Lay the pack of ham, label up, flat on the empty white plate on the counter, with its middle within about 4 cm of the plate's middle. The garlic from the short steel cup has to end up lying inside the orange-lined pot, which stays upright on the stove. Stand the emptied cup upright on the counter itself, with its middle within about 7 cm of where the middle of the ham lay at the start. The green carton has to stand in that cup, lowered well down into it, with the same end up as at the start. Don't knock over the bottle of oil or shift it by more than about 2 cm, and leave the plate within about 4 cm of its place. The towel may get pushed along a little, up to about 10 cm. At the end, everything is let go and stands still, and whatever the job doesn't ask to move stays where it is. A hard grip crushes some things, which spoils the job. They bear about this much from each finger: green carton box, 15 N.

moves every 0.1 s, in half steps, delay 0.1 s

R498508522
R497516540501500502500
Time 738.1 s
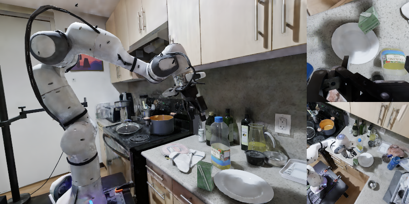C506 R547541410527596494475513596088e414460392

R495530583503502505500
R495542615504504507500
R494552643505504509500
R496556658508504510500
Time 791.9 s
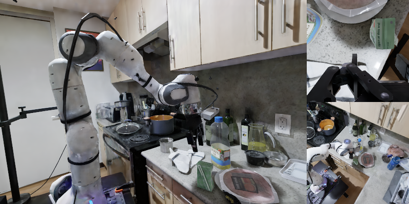C506 R549575415512599499437506422065e435461395

R526510435502502524500
R517508465501498518500
R508504486501496513500
R502500499499494510500
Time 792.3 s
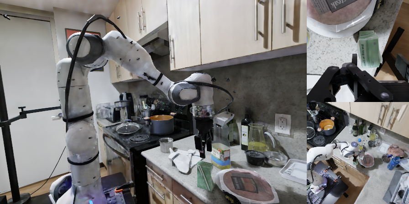C506 R553577405504600501433503426065e442462397

R496498505499492510500
R493496504499492510500
R493496504498492508500
R496496505499494507500
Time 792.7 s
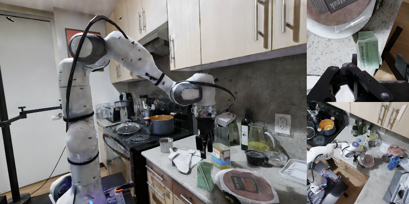C506 R553577404502600500433501425065e443462397

R498500505
R500502504
hold
hold
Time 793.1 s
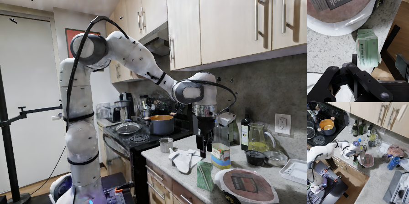C506 R553577405499600500435499424065e444462398

hold
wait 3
R497516504
R496534509499498498500
R495552512
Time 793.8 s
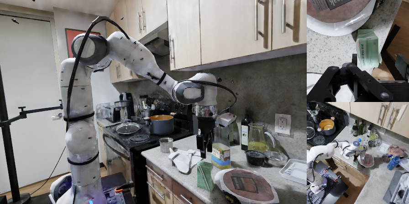C506 R553578405498600500435499424065e445463398

R498566513
R500570509
R502570504
R503556501
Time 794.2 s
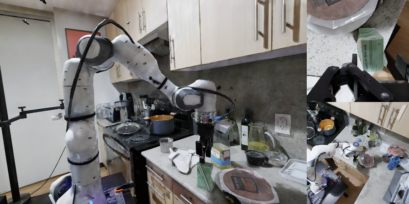C506 R552585407497600500436498423065e448464400

R502544499
R503526501502500495471
R503514501502500495471
R503508501502500495473
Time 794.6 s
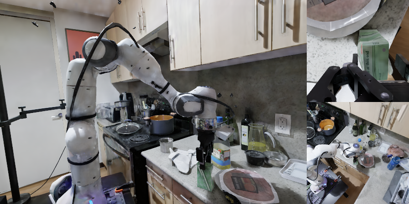C506 R552591407497600499436498423058e451465402

R501506502502500495484
R501504502502498495494
R501506502
R500504500
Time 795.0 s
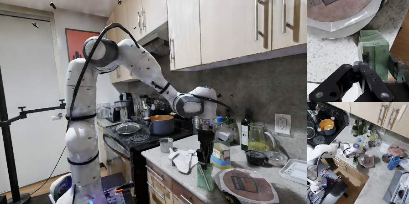C506 R552591407498600500436498423036e451465402

hold
hold
hold
R496496502
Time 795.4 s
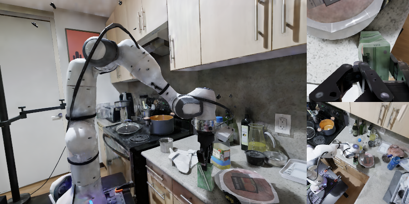C506 R553592407499600500436499423036e451465402

R496496502
R496468502
R498440501
R497416499
R494400497
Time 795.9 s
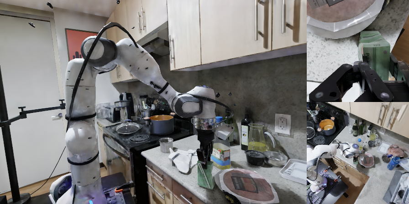C506 R553589408501600501436501423036e450464401

R494422494
R495450491496502505500
R494478489494504506500
R496494489492504507500
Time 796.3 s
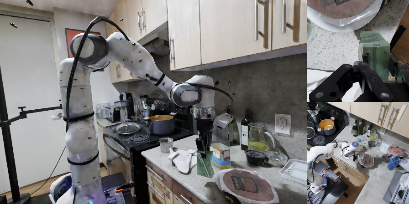C506 R553579408502600504437504422036e444462398

R497500490491504505500
R499498489491504505500
R501498493493502504500
R504498495
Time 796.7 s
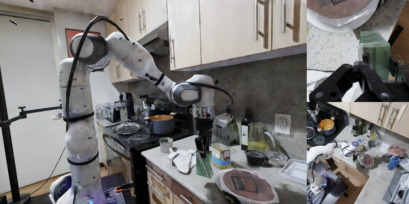C506 R552578407500600501436501423036e443462398

R505500497
R504502500
R504504500
R503504501
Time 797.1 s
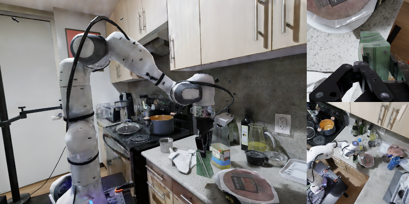C506 R552578407499600500436500423036e444462398

hold
hold
hold
hold
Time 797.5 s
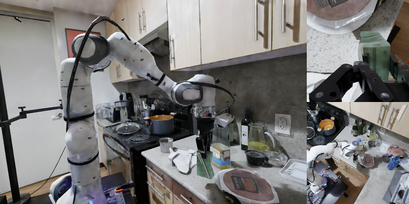C506 R552578407499600500436499423036e444462398

hold
R495480512
R490464524
R480436547502498499500
R472412568502496499500
R457418597502492499500
R448432618502490499500
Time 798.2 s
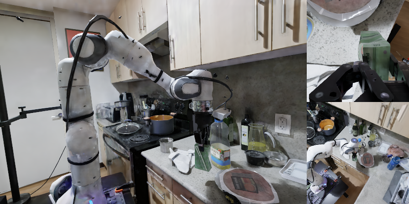C506 R551571414499600500437499422036e442462398

R439458634502488499500
R436478641500486500500
R434490641500486500500
R433494640500486500500
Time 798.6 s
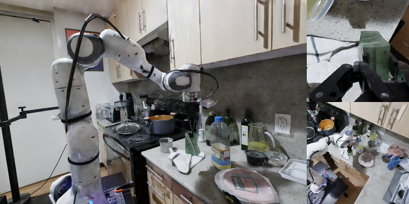C506 R544564435499600500443499418036e437461399

R433496640500486500500
R435494639502488499500
R438498640503488501500
R441500642503488501500
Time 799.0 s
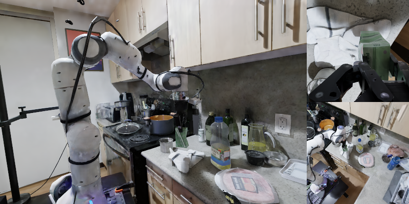C506 R535563457500600499450499414036e435461402

R446504646503490501500
R449510652504490503500
R452516652502490504500
R456520652502490504500
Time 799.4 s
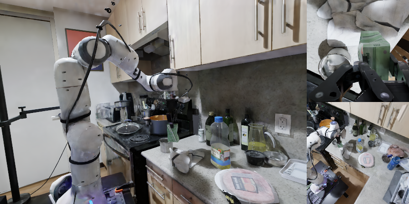C506 R525563479501600499456499410036e436461407

R462520638502492504500
R467518626502494504500
R476514600503496505500
R483510580
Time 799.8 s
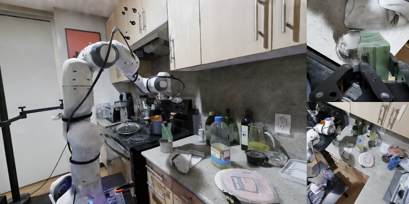C506 R518566499501600499461499408036e440463415

R491506550
R498502529
R499500514
R498500508
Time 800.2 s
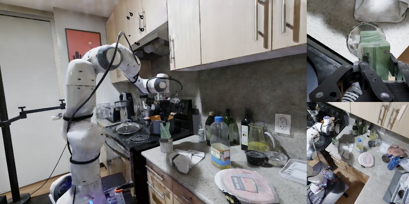C506 R517567506501600499462499407036e443465419

R497500506
R497500506
R497500504
hold
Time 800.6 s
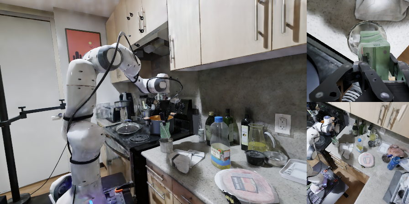C506 R516567507499600499462499408036e443465419

hold
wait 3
R504514498
R505528497
R505548497
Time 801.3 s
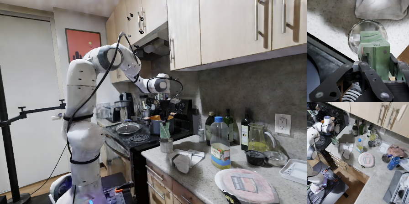C506 R516567507499600499461499408036e444465420

R504562500
R505572502
R503578501504498495500
R502578499504498495500
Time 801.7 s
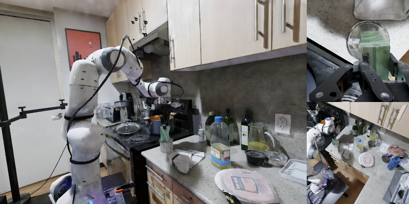C506 R517575507497600498461497408036e446467422

R501576497504498495500
R503566496504498495500
R504558498504498495500
R504546498503498496500
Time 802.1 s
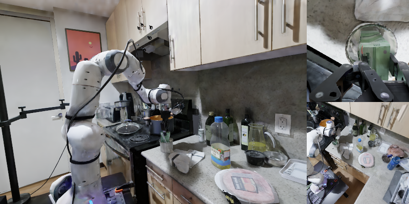C506 R517586507497600499461498408036e449469425

R502538499503498496500
R502524499503496494500
R502514499503496494500
R501506497503496494500
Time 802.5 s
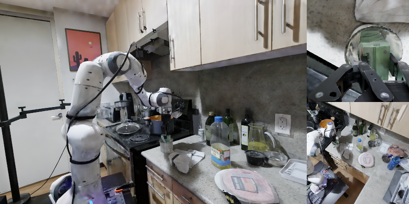C506 R517591507497600499460497408036e450470427

R501502497503496494500
R501502497503496494500
R501502497502496495500
R499502494
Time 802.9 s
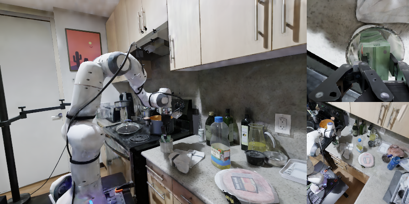C506 R517591507498600499460498408036e450470427

R497498495
R495496496
R496494497
R496494497
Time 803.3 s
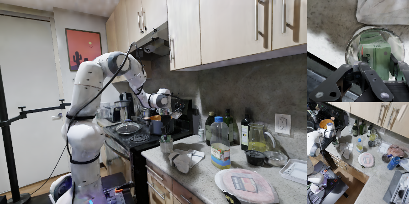C506 R517592507499600499462499408036e450470427

R499496498
hold
hold
hold
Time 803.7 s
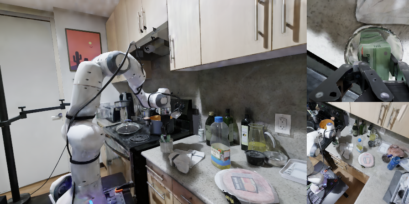C506 R517591507500600499462499407036e450469426

R500500500501502502526
R501500502501500502526
R501500502501500502524
R499500503500500500514
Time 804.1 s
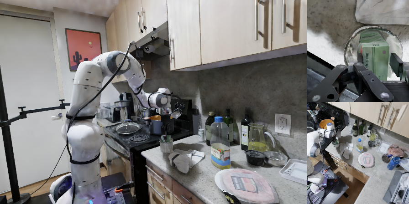C506 R517591506500600500462499408053e450469426

R499480503
R499462503
R499426503
R497396499
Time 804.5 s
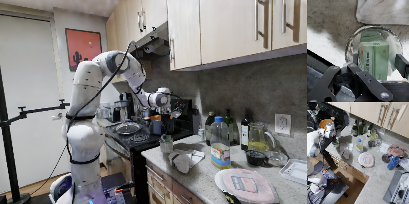C506 R517589507500600500462500407063e449469425

R496374497
R496364497
R496402497
R496444497
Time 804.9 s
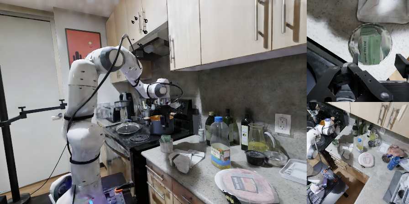C506 R517572507501600501462501407063e444466420

R497480499
R497502499498502505500
R498504501498502505500
R499504503498502505500
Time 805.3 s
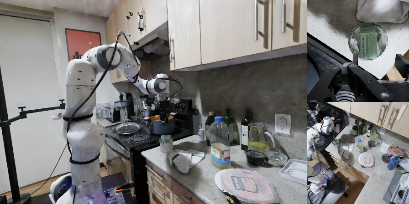C506 R517567506502600501462501407063e442465418

R497504504
R499502507
R502500508
R503500505
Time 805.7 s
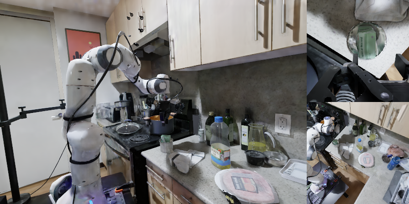C506 R517568506500600500462500408063e443465419

R502500504
hold
hold
hold
